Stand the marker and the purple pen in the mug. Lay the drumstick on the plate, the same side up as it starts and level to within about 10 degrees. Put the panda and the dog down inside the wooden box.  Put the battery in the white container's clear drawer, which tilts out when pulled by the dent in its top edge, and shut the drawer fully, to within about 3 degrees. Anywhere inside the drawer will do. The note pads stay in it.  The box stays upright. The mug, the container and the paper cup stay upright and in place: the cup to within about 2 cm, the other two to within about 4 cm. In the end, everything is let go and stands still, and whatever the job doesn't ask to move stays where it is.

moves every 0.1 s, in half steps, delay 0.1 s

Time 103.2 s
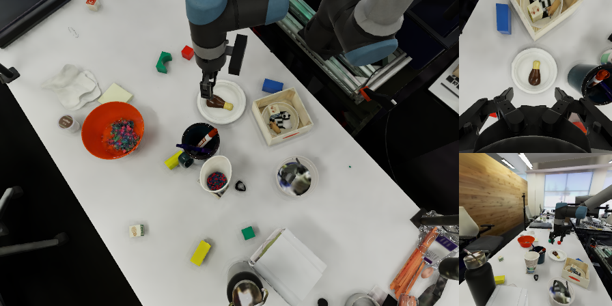C573 R490673354499600500479500402085

hold
hold
hold
hold
hold
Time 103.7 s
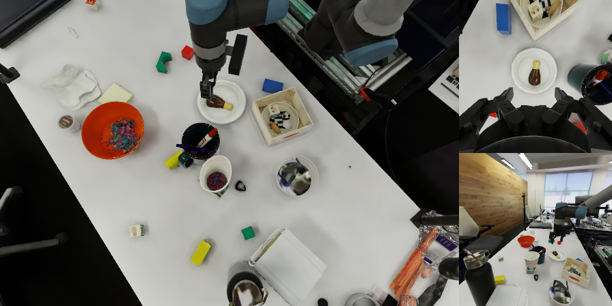C573 R490673354499600500479500402085

hold
hold
hold
hold
hold
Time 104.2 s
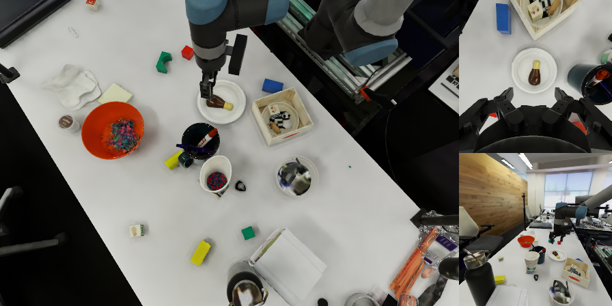C573 R490673354499600500479500402085

hold
hold
hold
hold
hold
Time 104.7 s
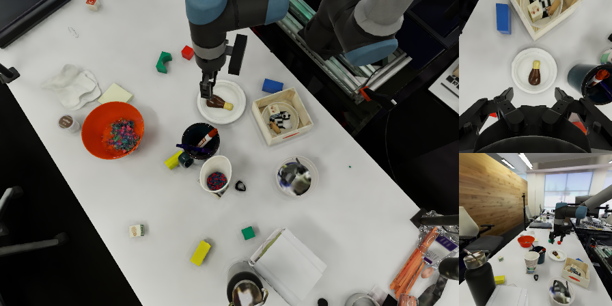C573 R490673354499600500479500402085

done
